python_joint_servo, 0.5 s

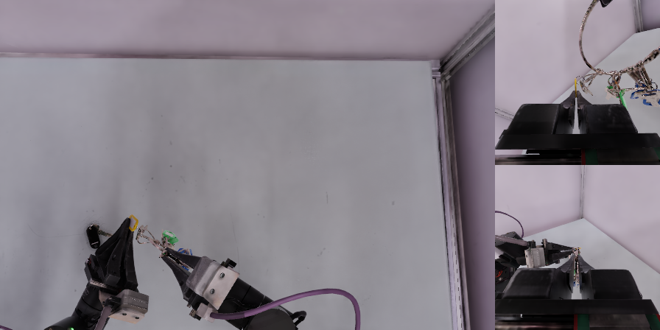R joints 29 76 52 24 -30 0, 333 -28 290, 52 85 -1, 85 -52 0, 7. L joints -40 99 32 77 -13 38, 379 59 194, 87 -45 18, -29 -77 -56, 2. Camera 322 -140 1016, 20 0 -98, 2 -100 0
right.servo_j([0.502, 1.332, 0.903, 0.414, -0.524, 0.007])
right.gripper.move(0.007)
left.servo_j([-0.706, 1.734, 0.562, 1.343, -0.227, 0.657])
left.gripper.move(0.002)

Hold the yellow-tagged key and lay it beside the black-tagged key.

right.servo_j([0.500, 1.365, 0.819, 0.520, -0.525, 0.008])
right.gripper.move(0.003)
left.servo_j([-0.653, 1.594, 0.568, 1.114, -0.092, 1.107])
left.gripper.move(0.000)
